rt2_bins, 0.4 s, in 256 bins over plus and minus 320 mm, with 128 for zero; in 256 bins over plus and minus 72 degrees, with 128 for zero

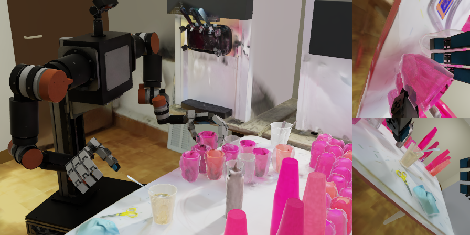R 278 -477 138, 78 0 -62, 1 100 2, 141, tips -102 -34 150, -162 -199 128, -134 -218 125, -105 -237 123. L 518 19 108, 21 -53 -82, 92 38 -1, 52, tips -101 58 140, -111 134 142, -76 137 136, -46 147 130. Camera 981 -1682 862, -32 88 -34, 94 34 0

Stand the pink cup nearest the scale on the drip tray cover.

0 128 128 128 128 128 128 3 128 128 128 128 128 128 128 128 128 128 128 128 127 129 130 128 128 128 165 128 128 128 128 128 128 128 128 128 128 128 128
